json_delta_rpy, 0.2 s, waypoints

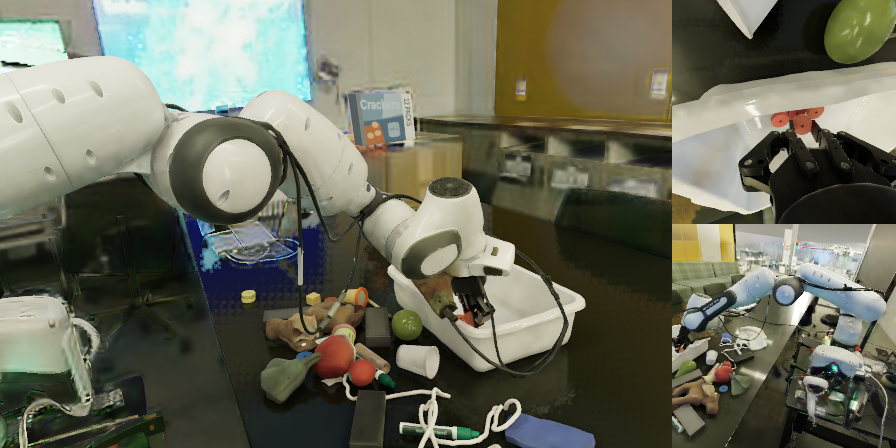R 829 225 54, 37 24 -90, 7 96 28, 34. Camera 268 -431 528, 36 89 -30, 92 -39 -7

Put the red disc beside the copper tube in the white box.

{"arm": {"position": {"x": 9.8, "y": 5.1, "z": -11.6}, "rotation": {"roll": -0.8, "pitch": -0.8, "yaw": -0.5}, "grip": 0.00}}
